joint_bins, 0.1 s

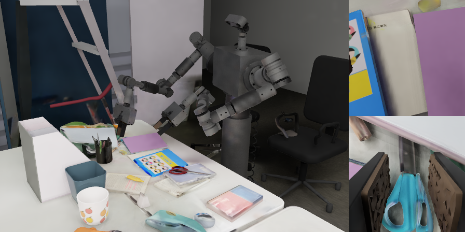R joints 136 -92 -92 -76 24 96 6, 569 -210 47, 28 10 -96, 36 -93 0, 24. L joints 19 100 -10 -99 -16 104 -111, 409 -8 130, 76 -3 -65, -5 -100 0, 77. Camera 934 1675 846, -32 -88 -34, -94 34 0

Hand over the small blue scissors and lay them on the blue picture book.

128 128 128 129 128 127 128 44 128 128 128 128 128 128 128 255
